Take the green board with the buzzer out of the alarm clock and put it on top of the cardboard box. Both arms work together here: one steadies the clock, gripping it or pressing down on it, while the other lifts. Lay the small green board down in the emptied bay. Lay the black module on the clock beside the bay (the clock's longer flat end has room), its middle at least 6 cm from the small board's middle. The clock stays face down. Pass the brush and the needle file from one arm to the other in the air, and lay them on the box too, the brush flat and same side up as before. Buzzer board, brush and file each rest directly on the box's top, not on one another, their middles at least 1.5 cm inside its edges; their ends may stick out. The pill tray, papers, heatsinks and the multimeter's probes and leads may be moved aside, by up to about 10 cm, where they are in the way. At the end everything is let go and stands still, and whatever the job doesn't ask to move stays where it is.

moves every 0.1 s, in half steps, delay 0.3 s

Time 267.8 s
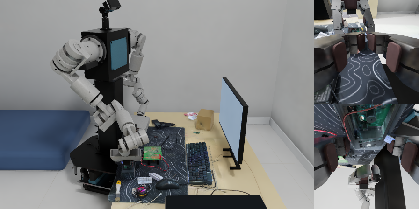C520 R458732638497564576400497498093e444645630 L454719659480530407402502521020e453667839

hold
hold
hold
hold
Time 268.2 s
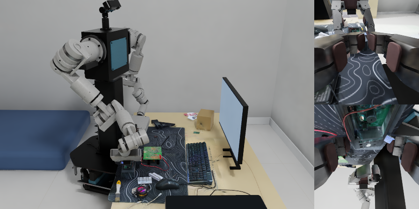C520 R458732638497564576400497498093e444645630 L454719659480530407402502521020e453667839

hold
hold
hold
hold
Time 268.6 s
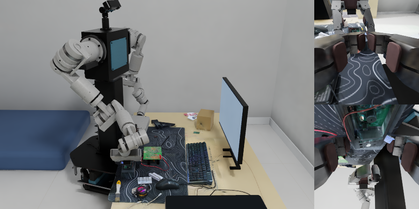C520 R458732638497564576400497498093e444645630 L454719659480530407402502521020e453667839

hold
hold
hold
hold
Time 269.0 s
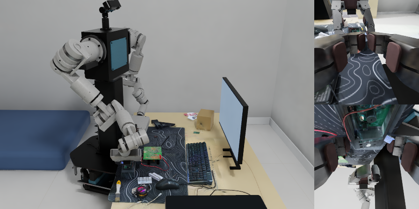C520 R458732638497564576400497498093e444645630 L454719659480530407402502521020e453667839

hold
hold
hold
hold
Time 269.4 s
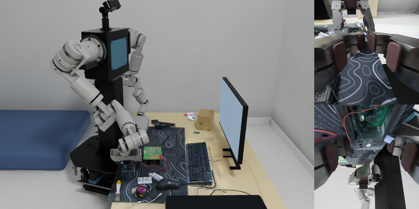C520 R458732638497564576400497498093e444645630 L454719659480530407402502521020e453667839

hold
hold
hold
hold
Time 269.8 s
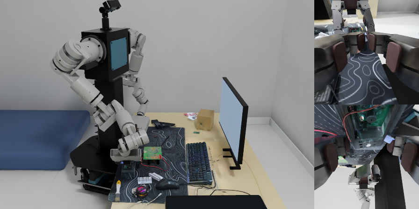C520 R458732638497564576400497498093e444645630 L454719659480530407402502521020e453667839

hold
hold
hold
hold
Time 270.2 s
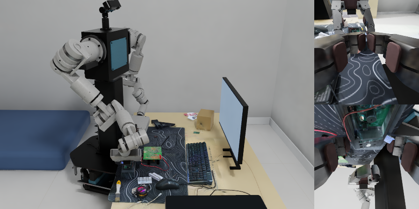C520 R458732638497564576400497498093e444645630 L454719659480530407402502521020e453667839

hold
hold
hold
hold
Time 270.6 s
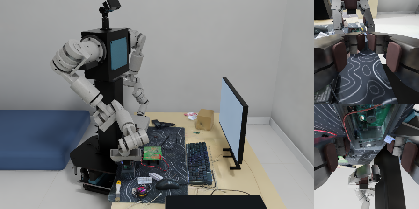C520 R458732638497564576400497498093e444645630 L454719659480530407402502521021e453667839

hold
hold
hold
hold
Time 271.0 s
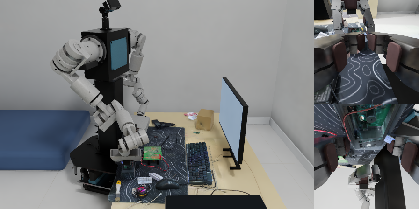C520 R458732638497564576400497498093e444645630 L454719659480530407402502521020e453667839

hold
hold
hold
hold
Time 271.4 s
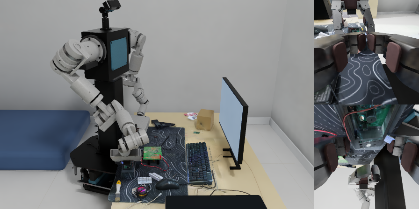C520 R458732638497564576400497498093e444645630 L454719659480530407402502521020e453667839

hold
hold
hold
hold
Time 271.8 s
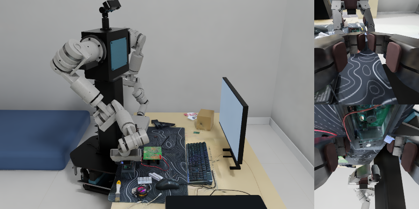C520 R458732638497564576400497498093e444645630 L454719659480530407402502521020e453667839

hold
hold
hold
hold
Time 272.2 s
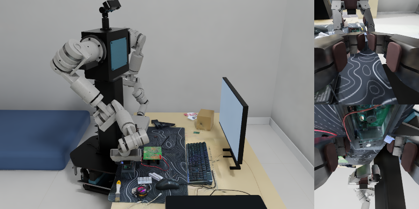C520 R458732638497564576400497498093e444645630 L454719659480530407402502521020e453667839

hold
hold
hold
hold
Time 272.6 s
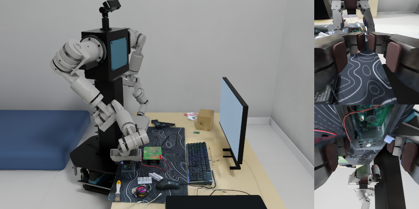C520 R458732638497564576400497498093e444645630 L454719659480530407402502521020e453667839

hold
hold
hold
hold
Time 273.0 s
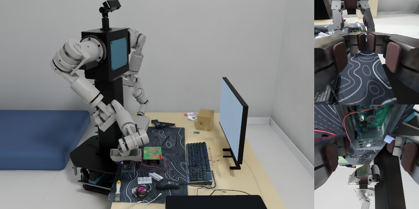C520 R458732638497564576400497498093e444645630 L454719659480530407402502521020e453667839

hold
hold
hold
hold
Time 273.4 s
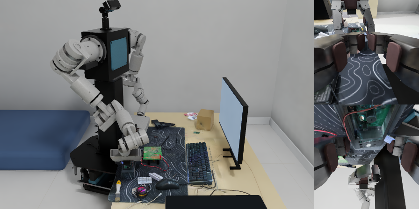C520 R458732638497564576400497498093e444645630 L454719659480530407402502521021e453667839

hold
hold
hold
hold
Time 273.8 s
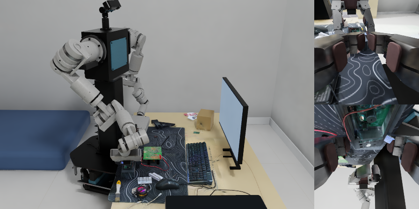C520 R458732638497564576400497498093e444645630 L454719659480530407402502521020e453667839

hold
hold
hold
R500486500
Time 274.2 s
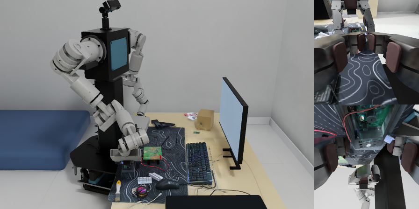C520 R458732638497564576400497498093e444645630 L454719659480530407402502521020e453667839

R500472500
R500458500
R502452499 Le476502492
R504452494 Le471502489
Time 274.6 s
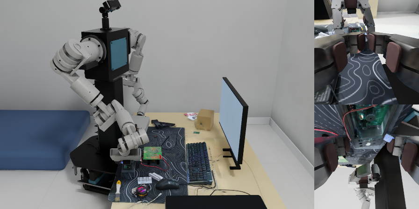C520 R458731638497564577400497498093e444645630 L454719659480530407402502521020e453667839

R507452489497498499500
R514464468493496498487 L504502486502500499500
R521476450491496499487 L505506473506500498500
R524486441491496499490 L511502454508496497500e442504431
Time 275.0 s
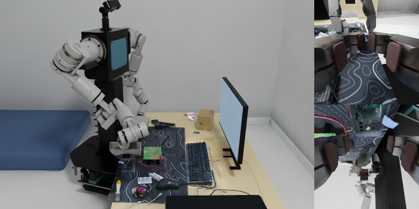C520 R458721637497564576400497498093e446643631 L454719659480530407402502521021e450667837

R525492438491496499488 L514502442508494499500e436502419
R524494436489496500493 L512502438506494500500
R524494436489494500488 L513504440508496499500
R523494450491496499500 L511504452508498499500
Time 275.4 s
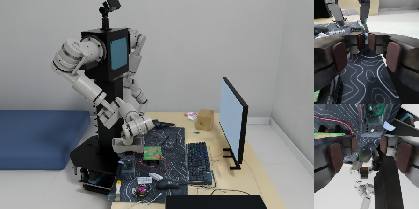C520 R462716628495568573400498495066e450640626 L456720652482535408402503520020e445668828

R516494461493498498493 L510502461504498501500
R507498478496498499493 L504504482
R502500493 L501502496
L499504503
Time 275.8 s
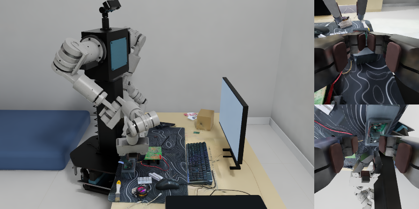C520 R467715616493573568400498492054e453637619 L458720641485539409402503518020e439668814

L499504503
L499504503
L499504504
L499504503
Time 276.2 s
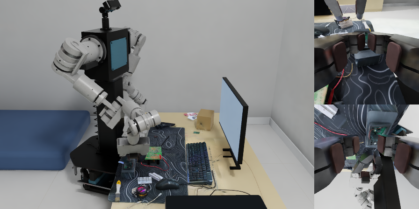C520 R467715615493574567400498492052e453636618 L459720639485540409402502517021e438667812

hold
hold
hold
hold
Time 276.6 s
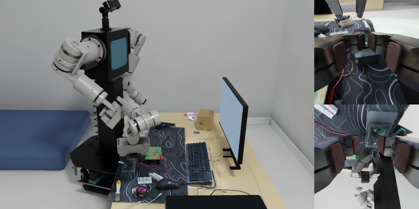C520 R467715615493574567400498492052e453636618 L459721639485540410401502517020e438667812

hold
hold
hold
hold
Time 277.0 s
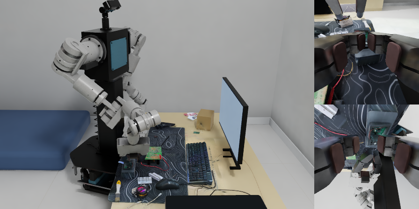C520 R467715615493574567400498492052e453636618 L459721639485540410401502517020e438667811

hold
hold
hold
hold
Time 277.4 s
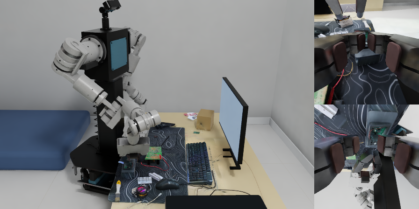C520 R467715615493574567400498492052e453636618 L459721639485540410401502517020e438667811

hold
hold
hold
hold
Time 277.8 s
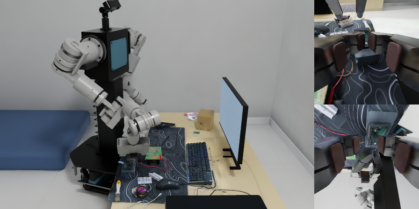C520 R467715615493574567400498491052e453636618 L459721639485540410401502517021e438667811

hold
hold
hold
hold
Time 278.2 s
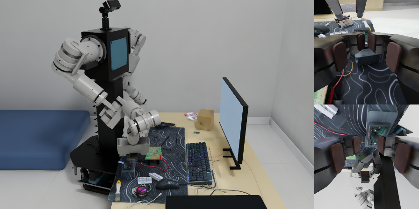C520 R467715615493574567400498491052e453636618 L459721639485540410401502517020e438667811

hold
hold
hold
hold
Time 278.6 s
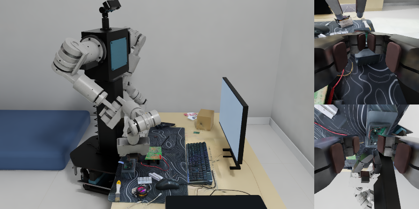C520 R467715615493574567400498491052e453636618 L459721639485540410401502517020e438667811

hold
hold
hold
hold
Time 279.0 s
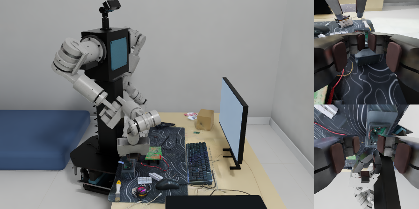C520 R467715615493574567400498491052e453636618 L459721639485540410401502517021e438667811

hold
hold
hold
hold
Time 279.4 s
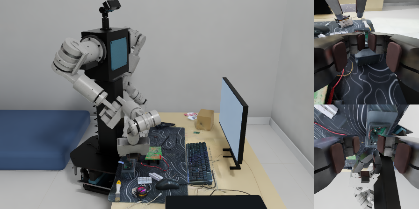C520 R467715615493574567400498491052e453636618 L459721639485540410401502517020e438667811

hold
hold
hold
hold
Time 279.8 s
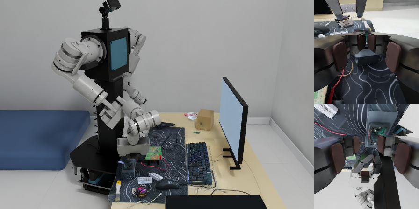C520 R467715615493574567400498491052e453636618 L459721639485540410401502517020e438667811

hold
hold
hold
hold
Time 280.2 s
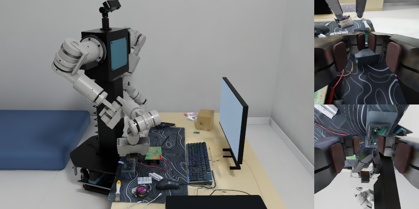C520 R467715615493574567400498491052e453636618 L459721639485540410401502517020e438667811

hold
hold
hold
hold
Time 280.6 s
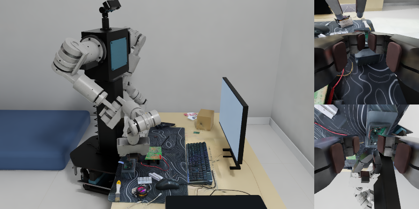C520 R467715615493574567400498491052e453636618 L459721639485540410401502517020e438667811

hold
hold
hold
hold
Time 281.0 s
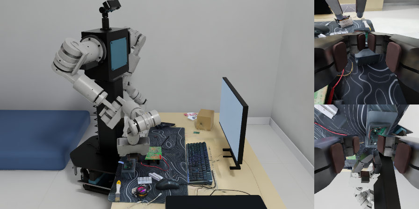C520 R467715615493574567400498491052e453636618 L459721639485540410401502517020e438667811

L499510503
L499520504
L499522504
L499518503
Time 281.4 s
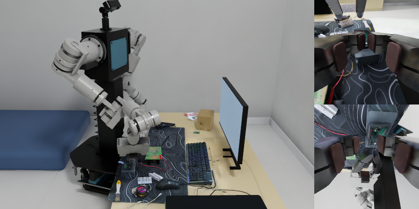C520 R467715615493574567400498491052e453636618 L459721639485540410401502517020e438667811

L500514500
L500514500
L499510509
L496506518
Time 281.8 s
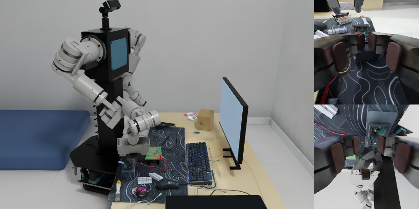C520 R467715615493574567400498491052e453636618 L458725640485540410402502517021e439668812

R501500508 L495504527
R500502517 L494502532e502502535
R498504526 L494502532e500500536
R497506533 L492502532
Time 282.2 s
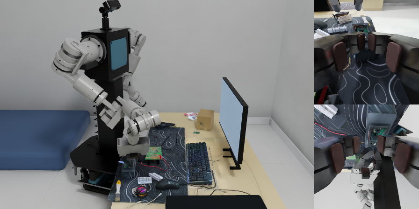C520 R468715615493574567400498492052e453636619 L458726642485539409401502517020e440668815

R498506537 L494502532
R498506537 L495502534
R498506537500502500500e485516535 L497502533
R496506537e483516538 L497504533502502499500
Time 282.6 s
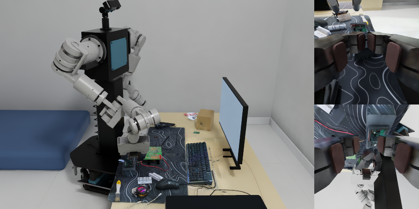C520 R467715620493574566400498492052e453637623 L457726648485539409401502517020e439668821

R494506536 L499502534502504499500
R498506537498500501500 L501502534
R498506537 L501502534500504500500
R498504537 L501502534
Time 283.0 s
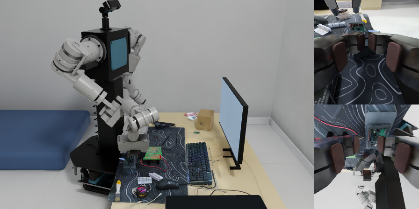C520 R467717627494575566400498493052e451639631 L456726655484540410402502518020e439667827

R498506537 L502502531500504500500
R496506537e483510536 L501502527
R495506535497502499500e481510536 L503504516e501498510
R495506535 L500504506
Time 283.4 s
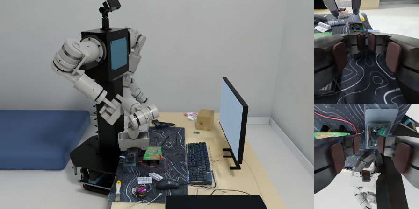C520 R467718635493575566400498493052e449640638 L456726661482540410402502521020e443667834

R496506537
R498506537
R498504530
R498502524
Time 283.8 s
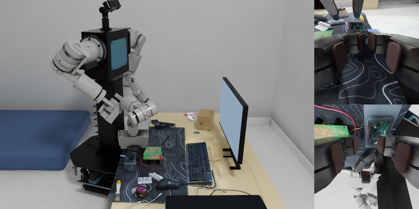C520 R466719642494576565400498493052e446641646 L456726664481540410402502522020e444667836

R498502511
Re492508501
hold
hold
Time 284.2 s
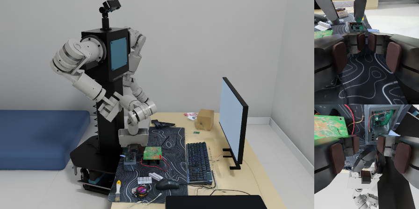C520 R466720647494576565400498493052e445640651 L456726664481540410402502521020e444667836

hold
hold
L500490500
L500480500
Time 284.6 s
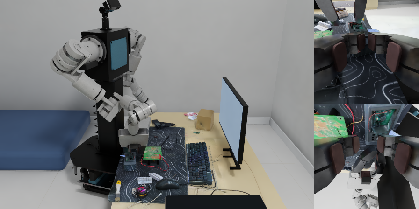C520 R466720648494576565400498493052e444641651 L456726664481540410402502521020e444667836

L503482490
L506486481
R502508493 L508498480
R504514486 L509506484
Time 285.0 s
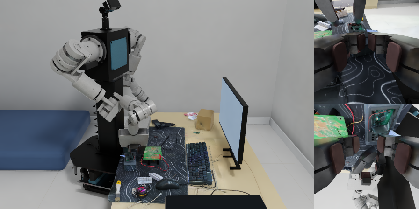C520 R466720648494576565400498493052e444641651 L456725664481540411402502522020e443667836

R504516486 L506512492
R505518485500498500500 L501514497
R503514490 L500516500
R501512496 L500514500
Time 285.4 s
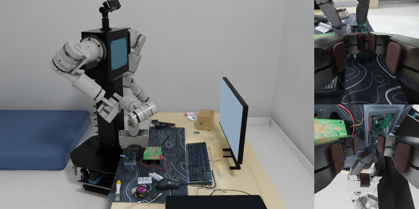C520 R466722646494576565400498493052e444642649 L458725661481540411402502522020e444667833

R499512498 L502508499
R500510500 L501504502
R499508498 L499504503
R501504497
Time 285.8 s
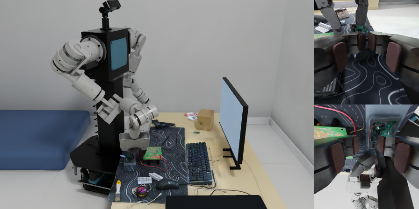C520 R467725644493576565400498492052e444642647 L458726660481539410402502521020e445668832

R501500496
R501498496
R501498496 Le491500493
R501498496 Le491500493
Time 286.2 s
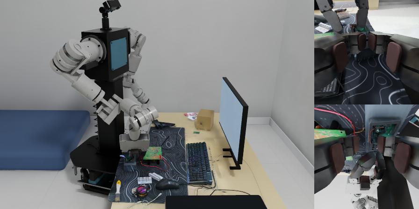C520 R466726644493576565400498492052e443643647 L458726660481539410402502521020e445668832

R501498496
hold
hold
hold
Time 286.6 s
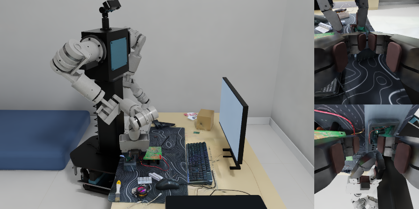C520 R466726643493576565400497493052e444643646 L458726660481539410402502521020e444668832

R501498504496496499500
R502496506491494499500
R501494510485492499500
R500496511482490498500
R500500511484492497500
R498504505486496496500
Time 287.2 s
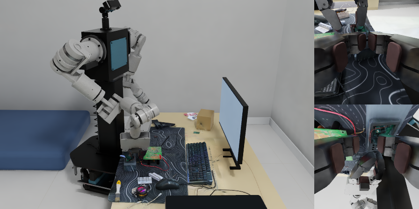C520 R467725643492579561401498490052e443642649 L458726660481539410402502521020e444668832

R496508501491498499500
R496508501
R498506501
R500506500
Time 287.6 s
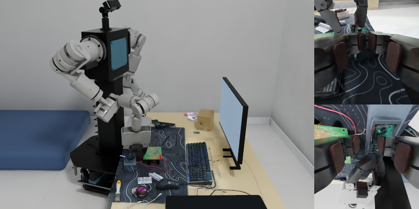C520 R467725644491585551401498486052e437644656 L458726660481539410402502521020e444668832

R500504500
hold
hold
hold
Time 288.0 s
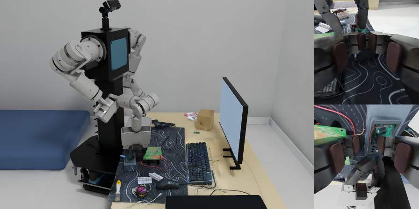C520 R467726644491586551401498486052e436645657 L458726660481539410402502521020e444668832

R500496500
R500490500
R497490499502502499494
R497492499502504499494
R495496498504506501496
R493500498506508500493
R495504498503506501500
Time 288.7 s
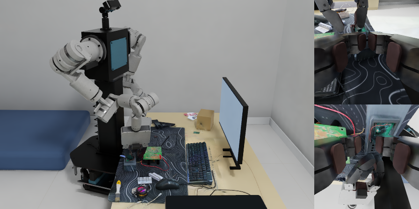C520 R466725644491586551401498487044e436645656 L458726660481539410402502521020e444668832

R499506498e506492504
R500508500e508492506
R503506501
R501506502
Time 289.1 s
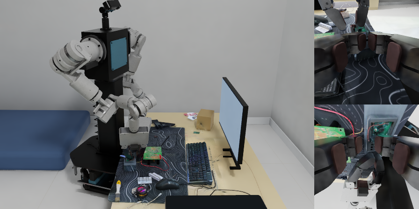C520 R465725644493584554400498491040e436645655 L458726660481539410402502521020e444668832

R500506500
hold
hold
hold
